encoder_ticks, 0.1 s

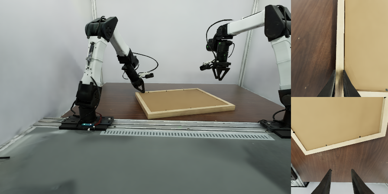R joints 26 113 102 -79 0 -66, 337 -234 133, 0 0 -100, 100 4 0, 44. L joints -18 113 72 -30 25 51, 382 205 34, 16 -49 -86, -96 -30 0, 18. Camera -560 130 303, 95 6 -31, 6 -100 0
2344,3332,3206,1151,2043,1292,44,1848,3331,2870,1705,2331,2631,18

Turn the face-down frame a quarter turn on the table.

2344,3332,3206,1151,2043,1292,44,1842,3239,2762,1764,2278,2485,5
